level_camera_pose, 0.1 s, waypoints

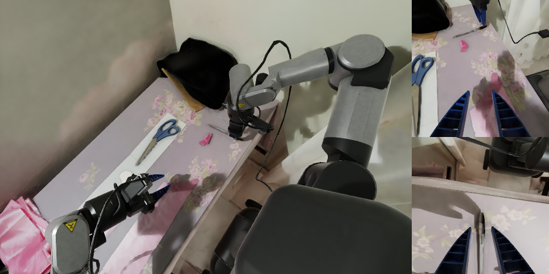R 139 722 326, 14 99 -8, -45 -1 -89, 33. L -135 642 115, 65 58 50, 61 0 -79, 35. Camera 757, 1 92 40, 100 -1 0
R535680331514599492455499411033 L466661279565558550561500421035

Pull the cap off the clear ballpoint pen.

R534685332514599491453499412032 L466660279564557551562500422034
